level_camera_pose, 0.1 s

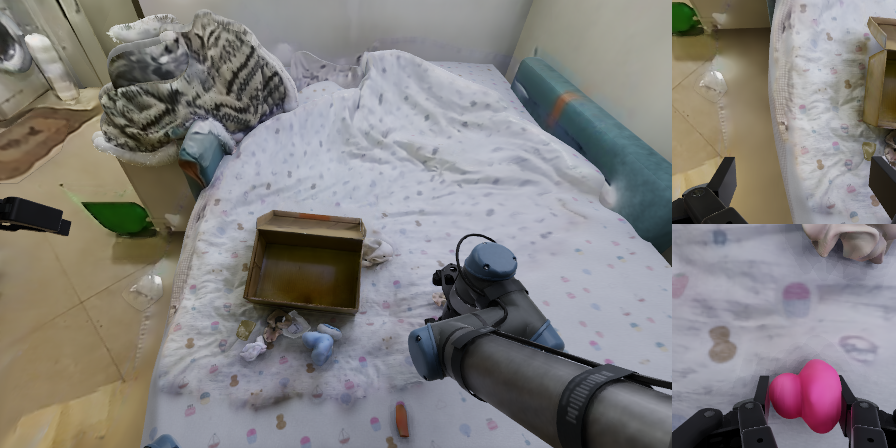R 265 741 326, -1 100 0, 100 1 9, 45. L -419 323 301, -3 87 50, 100 3 -1, 88. Camera 987, 0 72 69, 100 0 0
R566685332499600500600501509045 L395581325497587550600503499088

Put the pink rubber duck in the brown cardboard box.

R566685332499600500600501509004
